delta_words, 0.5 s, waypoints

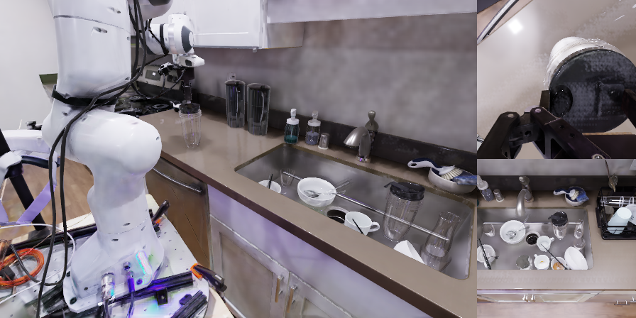R -223 260 1034, 0 100 5, -19 -5 98, 74. Camera 469, 0 46 89, 100 1 0

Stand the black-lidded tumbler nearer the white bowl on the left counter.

R right 5 up 1 away 9 tipaway 1 cw 1 tipright 1 close 39
